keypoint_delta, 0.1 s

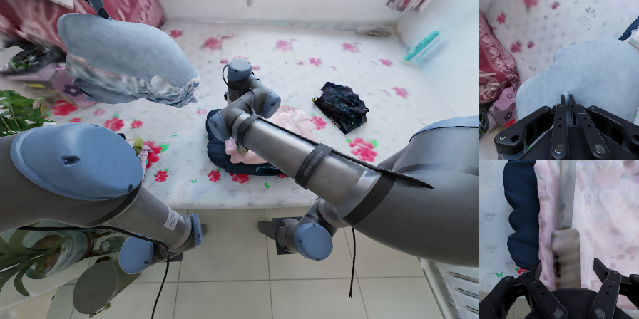R 8 568 410, 0 100 1, 97 0 23, 88. L -407 205 566, -4 93 37, 77 27 -58, 9. Camera 761, 3 92 40, 100 -3 0

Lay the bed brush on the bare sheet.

R501515500506500500496498500 L500500500493497505507502495
